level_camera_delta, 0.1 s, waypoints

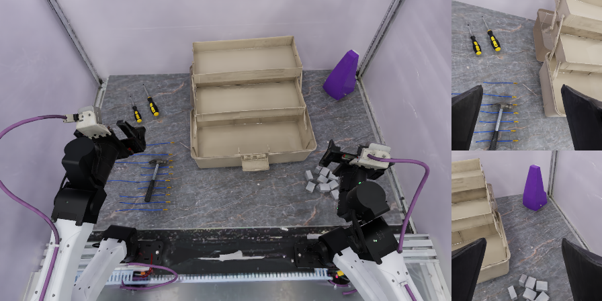R 306 640 379, 24 -8 97, 97 3 -24, 89. L -284 639 433, 6 19 98, 96 -29 -1, 88. Camera 943, -2 86 50, 100 2 0

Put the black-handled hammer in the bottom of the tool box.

R500550500473490504500 L495525495481499513500
